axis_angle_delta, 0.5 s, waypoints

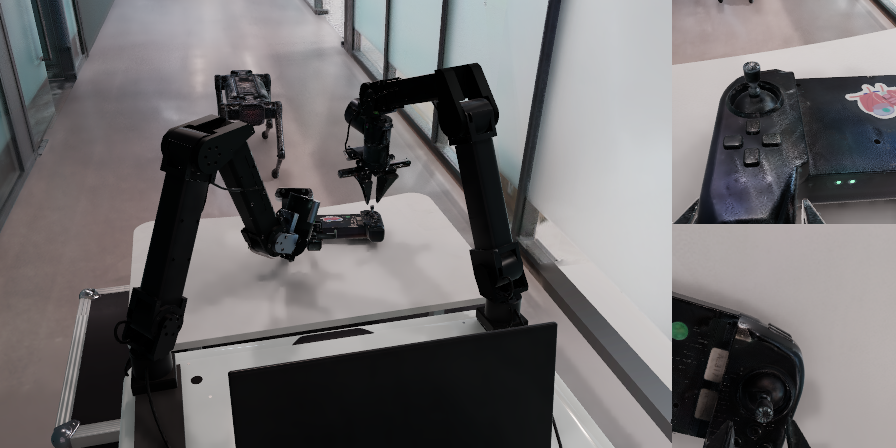R 391 -180 79, 8 2 -100, 14 -99 0, 22. L 358 2 34, 89 -20 -42, -23 -97 -1, 40. Camera -804 206 722, 84 -21 -49, -24 -97 0

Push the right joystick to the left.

right position: 0.1 0.3 -1.6; rotation: -0.48 0.86 -0.16 0.3; gripper: 2.2
left position: 0.0 0.0 0.0; rotation: 0.14 -0.88 0.45 0.1; gripper: 2.8
